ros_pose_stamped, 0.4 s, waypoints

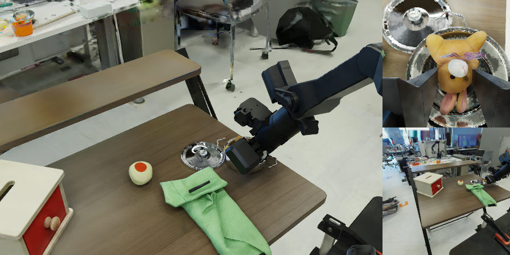R 528 -206 23, 55 2 -83, 5 -100 1, 35. Camera 133 333 576, 59 -55 -59, -69 -73 0
pose: {position: {x: 0.5280, y: -0.2064, z: 0.0232}, orientation: {x: -0.957, y: -0.027, z: -0.289, w: 0.004}}
gripper: {position: 0.0352}

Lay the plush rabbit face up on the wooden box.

pose: {position: {x: 0.5277, y: -0.2063, z: 0.0231}, orientation: {x: -0.957, y: -0.027, z: -0.289, w: 0.004}}
gripper: {position: 0.0204}
